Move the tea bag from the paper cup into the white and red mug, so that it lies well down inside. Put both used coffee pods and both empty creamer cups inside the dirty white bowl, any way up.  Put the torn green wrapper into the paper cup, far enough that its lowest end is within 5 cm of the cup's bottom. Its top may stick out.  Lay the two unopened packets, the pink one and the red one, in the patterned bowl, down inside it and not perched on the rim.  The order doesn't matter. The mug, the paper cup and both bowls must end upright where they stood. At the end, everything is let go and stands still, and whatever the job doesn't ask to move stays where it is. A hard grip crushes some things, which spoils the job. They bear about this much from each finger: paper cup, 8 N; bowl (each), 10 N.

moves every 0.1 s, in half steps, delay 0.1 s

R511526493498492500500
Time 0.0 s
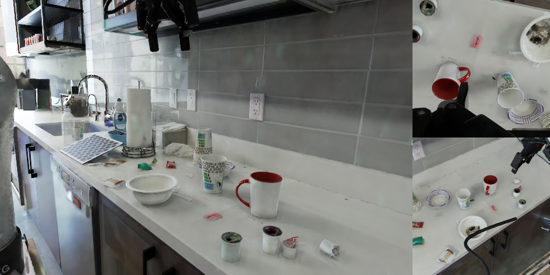C512 R479491403512598518422498562089e396436298

R523554486496484500500
R525552486496486500500
R534564485496482500500
R538570483496478500500
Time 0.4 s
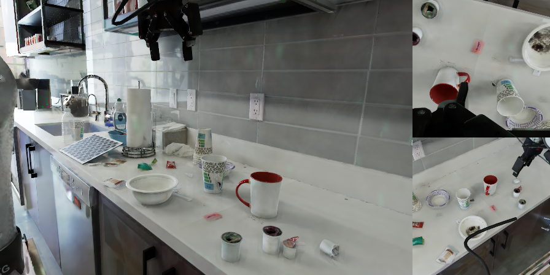C512 R481498401509598517418498557089e397435298

R542580482494474499500
R533562487496480498500
R533564489496480498493
R535568489496476498494
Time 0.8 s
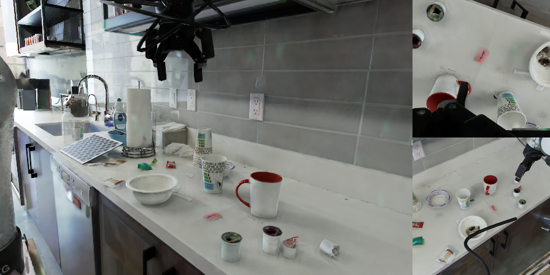C512 R486509398507599515413499549088e400433300

R539578486496474498495
R531560489496480498500
R533564489496478500500
R535568489496476498500
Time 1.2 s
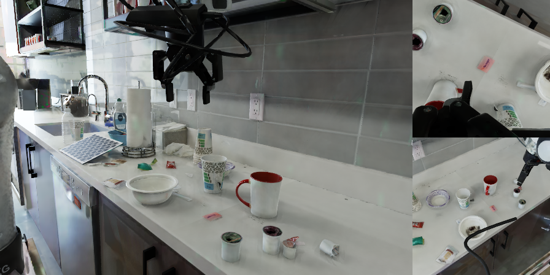C512 R491519395505599513408500540082e404431302

R539578486494474497500
R531562489496480500500
R533566489496478500494
R537570489496476500494
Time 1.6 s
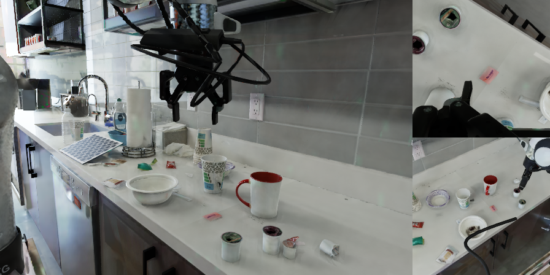C512 R495529392504599511405500530081e409429306

R541580486494474497500
R533564491496480498500
R535566491494480497500
R537570489494476497500
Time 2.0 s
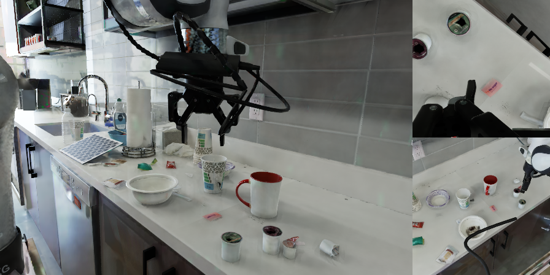C512 R499539390502600509402500520076e416427311

R541580486494474499500
R533564489496480500500
R537568489496478500496
R539572488494476497500
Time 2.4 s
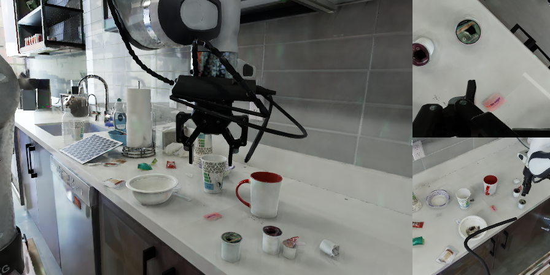C512 R503549387501600507401500510076e423425317

R545582486494474497500
R537564489494480497500
R539568490494478499500
R543570490494476499500
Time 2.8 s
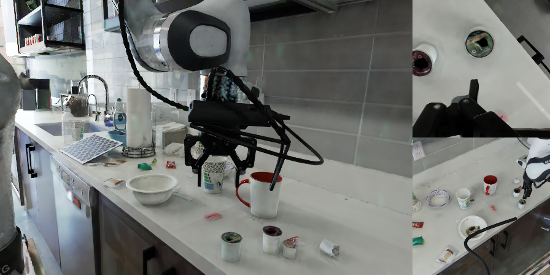C512 R507558384500600505400500501072e430425323

R547570490494476497500
R541556494496482498500
R536552499496484500500
R532546505498486500500
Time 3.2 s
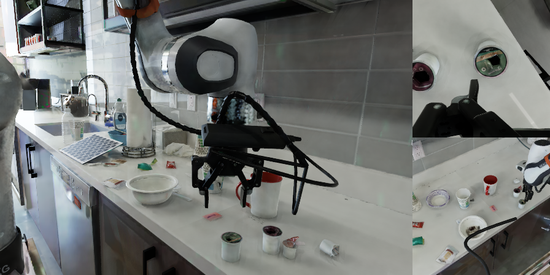C512 R511569381500600501401500490072e438426331

R530542507498488500500
R528538507498488498500
R526532506498490498500
R521526508500494498496
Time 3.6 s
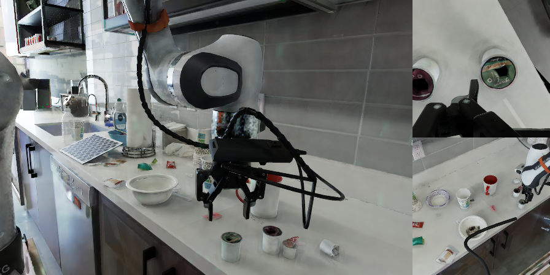C512 R512574380499600500401499484072e442427336

R519522508
R517520510502496498500
R517520510
R517520510500496498500
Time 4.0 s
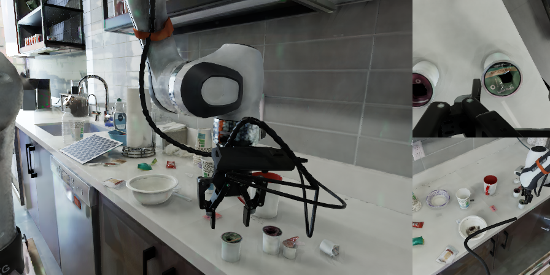C512 R513578380499600500402499482068e445428339

R515516509
R515510509
R515504511
R515502511
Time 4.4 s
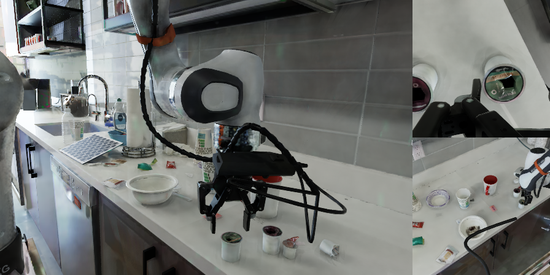C512 R513579380499600499402499481068e446428341

R515500511
R511500509
R508502505
R504502500
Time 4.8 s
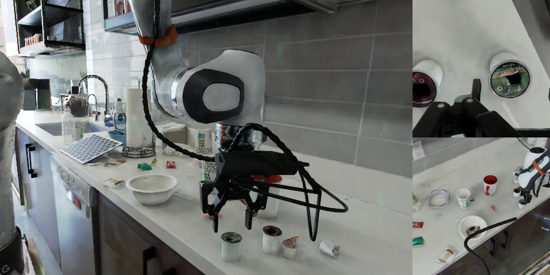C512 R515579381500600500402500481068e447429342

hold
hold
hold
hold
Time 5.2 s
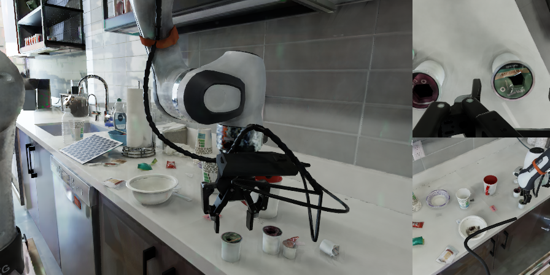C512 R515580381500600499402500481068e447429343

hold
R502512502
R504522502
R504530502
R502532502
R502530504
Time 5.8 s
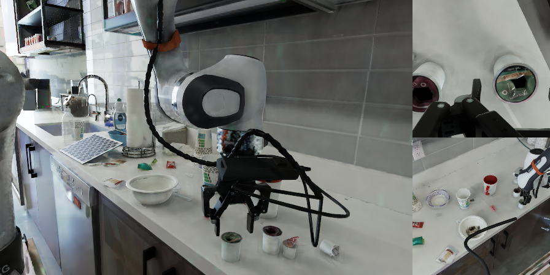C512 R516582381500600500402500481068e449430345

R501526506
R499520506
R499518506
R498520504
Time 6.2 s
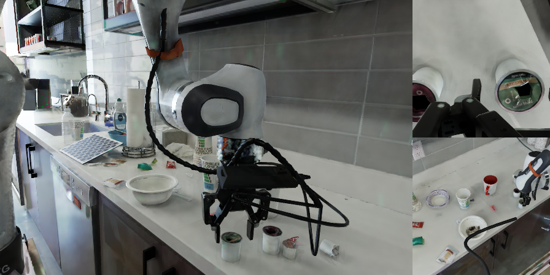C512 R516586381500600499402500481068e451431348

R498518504
R500514504500500500482
R500510504500500500482
R500504504502500500484
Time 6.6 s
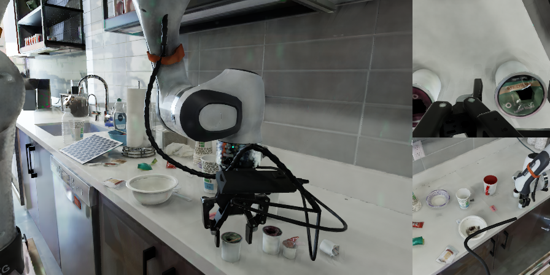C512 R515587381500600499402500481060e452432349

R500502504502500502495
hold
hold
hold
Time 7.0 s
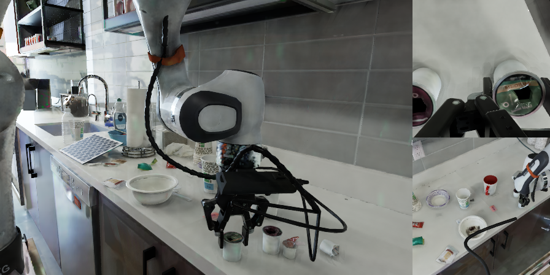C512 R516588382500600500402500481049e452432350

hold
hold
hold
hold
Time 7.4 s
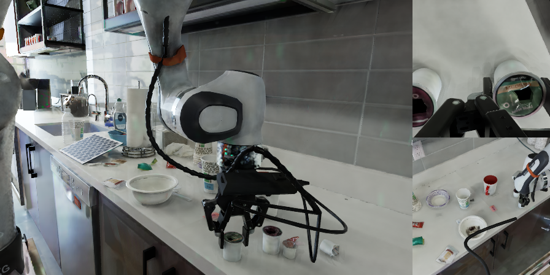C512 R516588381500600500402500481049e453432349

R498500500500500500460
R498500500500500500460
R498500500500500500460
R498500498500500500460
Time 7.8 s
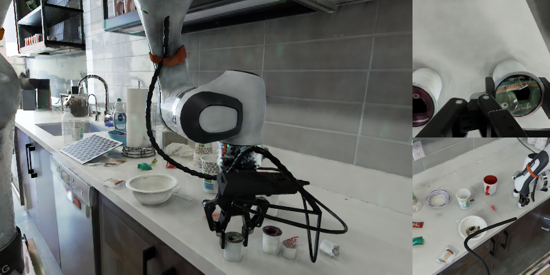C512 R516588382500600500402500481046e453432349

R498500498500500500460
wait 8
R496470502500496500490
R494438503
R478426524500490500490
R462418547500488500490
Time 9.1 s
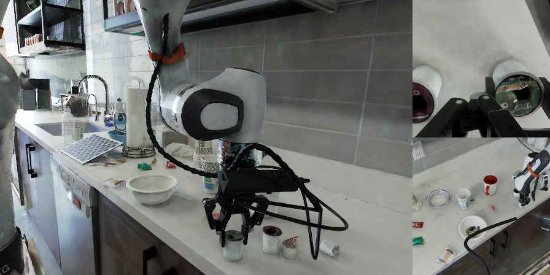C512 R516586382500600500402500479046e451432348

R448426562500488500490
R437444571500490498490
R431460572500490498490
R429472572498490498490
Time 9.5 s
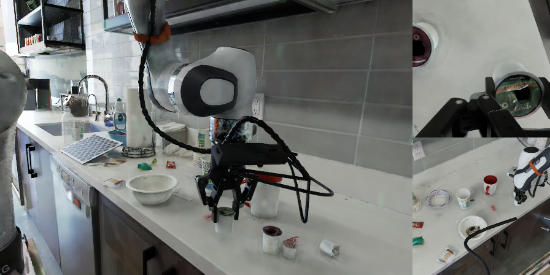C512 R509576392500600501404500471046e445428343

R447480549498494500490
R449480550498494498490
R449478554498494498490
R442476565498492498490
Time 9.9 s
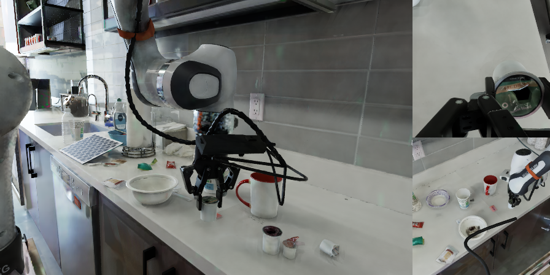C512 R501575401499600501406500466046e442428343

R453478552
R455476556498494498490
R456476560498494498490
R449474572498492498490
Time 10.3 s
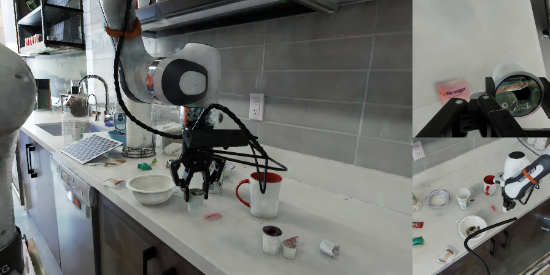C512 R494574409499600501408500461046e440427344

R461476557
R458478560496494498490
R456478564496494498490
R451478574496494498490
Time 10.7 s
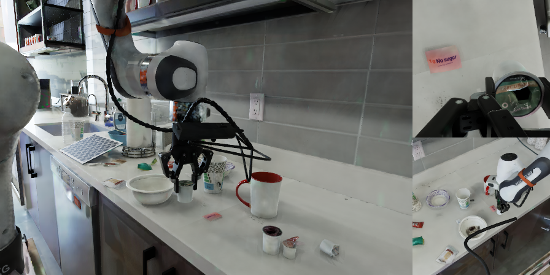C512 R486571418499600501410500457046e438427345

R462482559
R462486561496494498490
R460488565496494498490
R453486576496492498490
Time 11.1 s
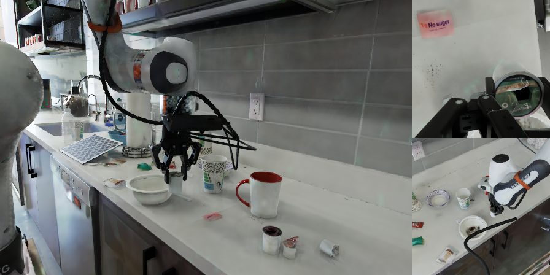C512 R479569426499600502412500452046e437428347

R464490563496496498490
R462490565496494498490
R460490569496494498490
R453488578496492498490
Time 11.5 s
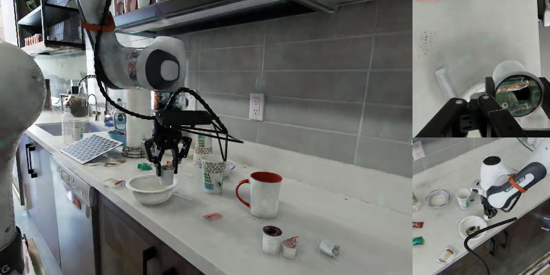C512 R473567435499600502415500448046e436428350

R464490563496496498490
R460496567496494496490
R460500569496494496490
R453502578496490496490
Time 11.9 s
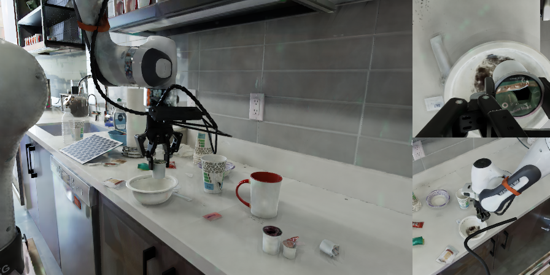C512 R466566444499600502417500444046e436430354

R453526578496488496490
R459546571496488496490
R468560559496488496490
R484566547498492496490
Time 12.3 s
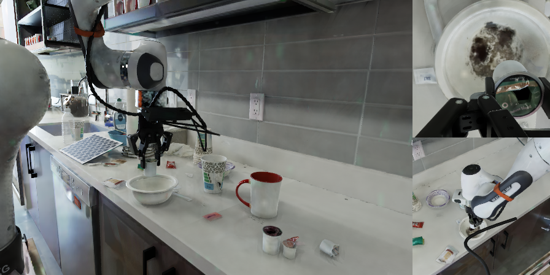C512 R458570452498600500422499437046e436433361

R494560540500494496490
R501552532502496496490
R504540526503496494490
R504528524503496494490
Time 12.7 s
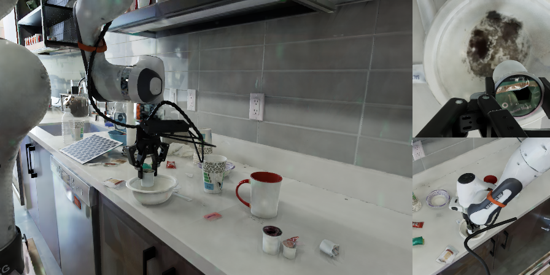C512 R457579454498600499424498436046e438436368

R504520522503496494490
R504518522505498494490
R504518522505498494490
R502520520505498494490
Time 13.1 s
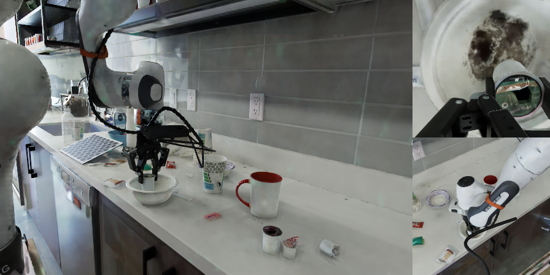C512 R457582455498600499424498435046e439438370

R502520518
R502516518
R502510518
R504504518
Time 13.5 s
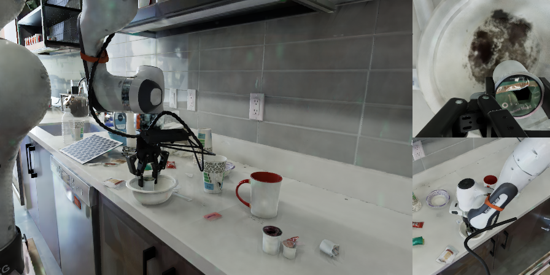C512 R457585455498600499424498435046e440439372

R504502518
R504500518
R503500516502500496514
R501502510500502498514
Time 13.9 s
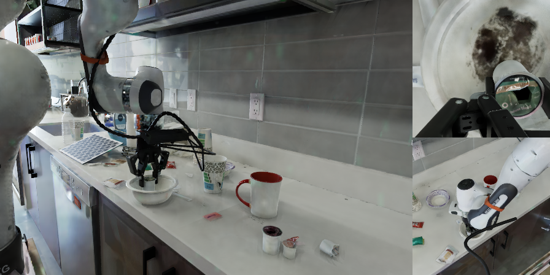C512 R457585456500600500425500434046e440439372

R501502506500502498514
R502502502500502500509
hold
hold
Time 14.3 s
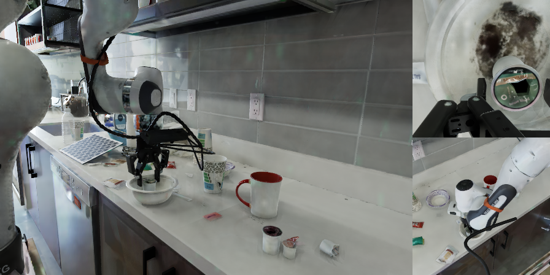C512 R457585457500600501425500434060e440440373

hold
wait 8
R500468496
R503438494
R524428476
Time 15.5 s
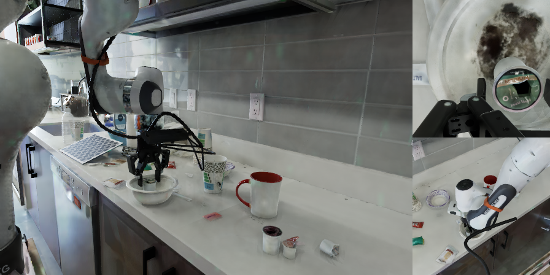C512 R458583458500600501424501435060e440439372

R545428452
R558440435
R568460418
R569476410496496502500
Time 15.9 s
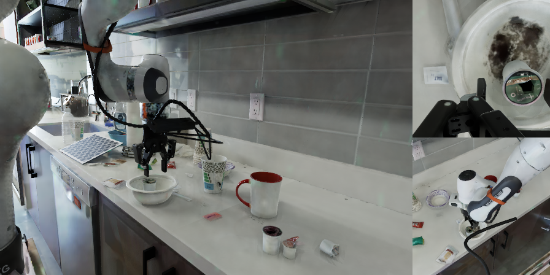C512 R466575455501600502424502436060e440436366

R567486408496496502500
R565490408496496502500
R564490411
R564488413
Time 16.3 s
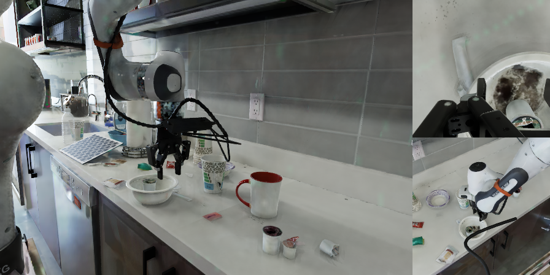C512 R477575444501600501423501436060e441433361

R542488436
R542488436
R546488436
R557490427
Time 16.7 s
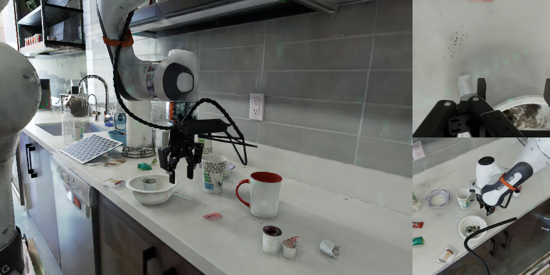C512 R486574436501600500424500436060e443432358

R544490440
R546492438
R548492438
R557492431
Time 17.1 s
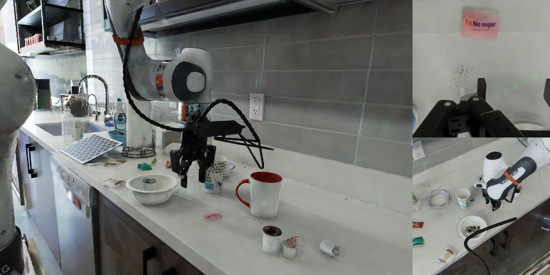C512 R494574428500600499424500436060e445432355

R541492444
R543492442502496500505
R546492440502496500505
R556492433
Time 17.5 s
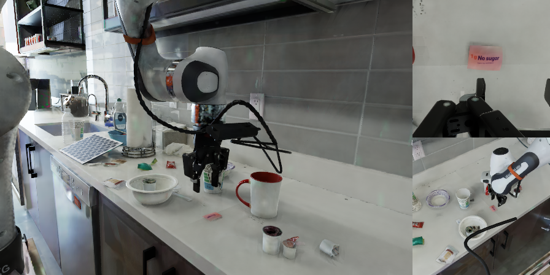C512 R503574421500600499424500436065e446431353

R565492426
R567492424
R567490426
R543490450
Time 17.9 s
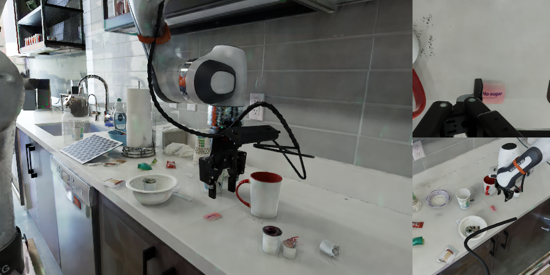C512 R514574410500600499423500436065e448431351

R545490452
R549490452
R561490443
R550492454
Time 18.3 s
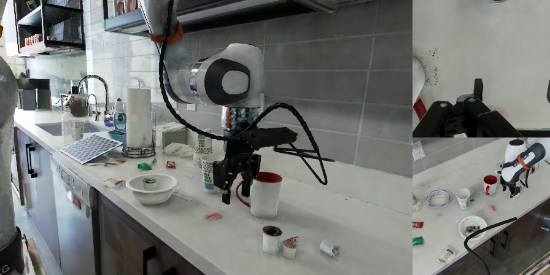C512 R522573403501600500424501436065e450431349

R553496453
R555498453
R557500451
R546502460
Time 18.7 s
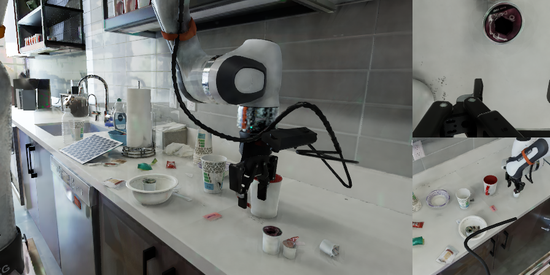C512 R530572396502600501424502436065e452432348

R539510465498496504500
R531516471497496506500
R526518474497496506500
R524518476499496506500
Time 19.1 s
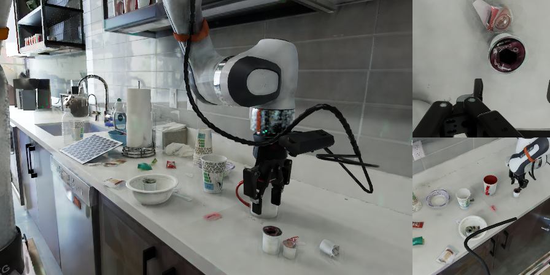C512 R535573392502600500424502436065e454433347

R520514480500496504500
R513514487
R509516493
R507520495
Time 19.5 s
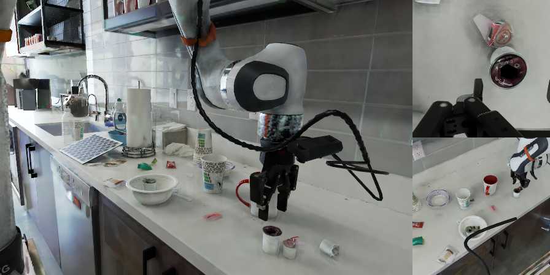C512 R537575389501600500424501435065e457434348

R506522497
R506524497
R506518497
R506512497
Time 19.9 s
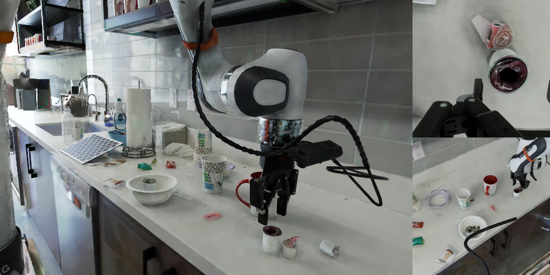C512 R537578389501600499424500435065e458435349

R508508499
R508504499
R506504499
R504504498
